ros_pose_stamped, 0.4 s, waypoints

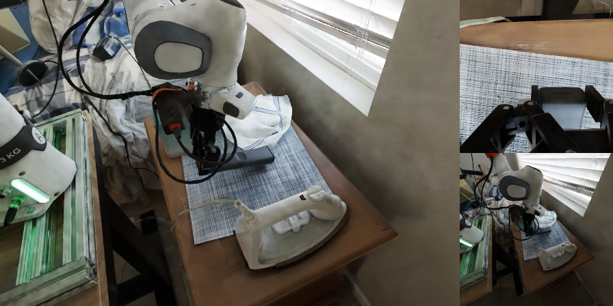R 321 -82 83, -34 1 -94, 6 100 -1, 52. Camera 280 -498 542, 19 65 -73, 90 -41 -13
pose: {position: {x: 0.3214, y: -0.0822, z: 0.0833}, orientation: {x: -0.033, y: -0.984, z: 0.001, w: 0.173}}
gripper: {position: 0.0520}

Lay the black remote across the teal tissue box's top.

pose: {position: {x: 0.3128, y: -0.1010, z: 0.1728}, orientation: {x: -0.018, y: -0.903, z: -0.010, w: 0.429}}
gripper: {position: 0.0126}
